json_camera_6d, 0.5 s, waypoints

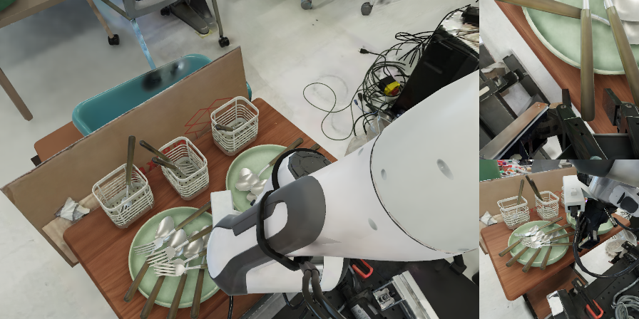R 14 201 798, -25 55 80, -9 -83 55, 39. Camera 822, 0 -55 -84
{"arm": {"position": [0.014, 0.201, 0.798], "rotation": [-0.965, -0.059, -0.256, -0.095, -0.832, 0.547], "gripper": 0.039}}

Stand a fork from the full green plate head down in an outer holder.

{"arm": {"position": [0.014, 0.201, 0.795], "rotation": [-0.966, -0.056, -0.252, -0.095, -0.832, 0.547], "gripper": 0.000}}
